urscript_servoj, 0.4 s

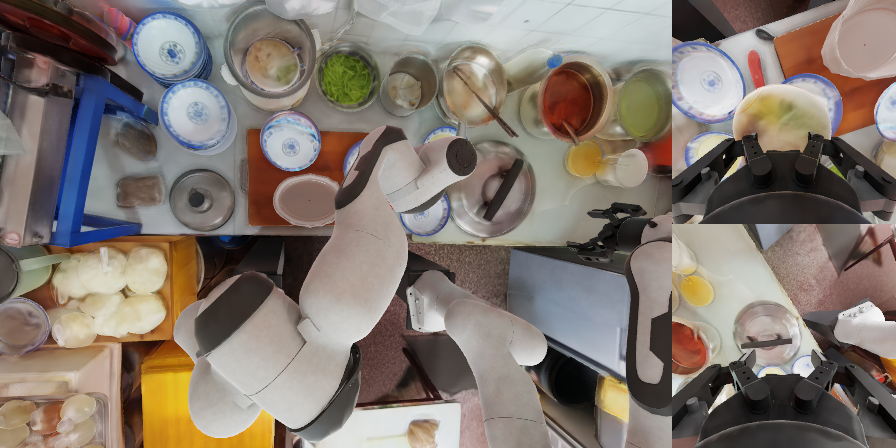R joints -22 -44 -14 -148 -10 104 51, 255 -508 350, -1 0 -100, -82 57 1, 85. L joints -32 16 -14 -121 8 136 101, 402 -105 143, 2 3 -100, 31 95 3, 63. Camera 318 185 969, -9 -14 -99, 2 -99 14
servoj([-0.3772, -0.7653, -0.2384, -2.5819, -0.1708, 1.8220, 0.8902]) # right
rq_move(0) # right
servoj([-0.5623, 0.2818, -0.2443, -2.1144, 0.1409, 2.3790, 1.7675]) # left
rq_move(66) # left

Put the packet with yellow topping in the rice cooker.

servoj([-0.4650, 0.1789, -0.2163, -2.1437, 0.0671, 2.3350, 1.9413]) # left
rq_move(185) # left
